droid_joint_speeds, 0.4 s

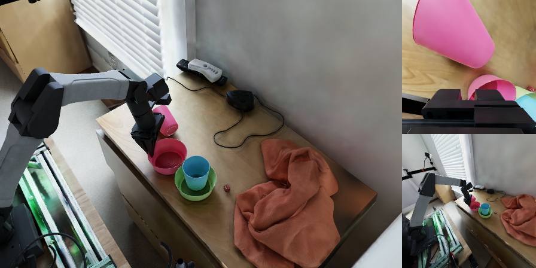R joints 12 135 108 -57 11 -29, 442 35 35, 14 -17 -97, 62 -75 23, 3. Camera 236 -585 881, 34 55 -76, 85 -53 0

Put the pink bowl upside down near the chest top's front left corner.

[0.03, -0.04, 0.12, -0.19, 0.00, 0.04, 1.00]
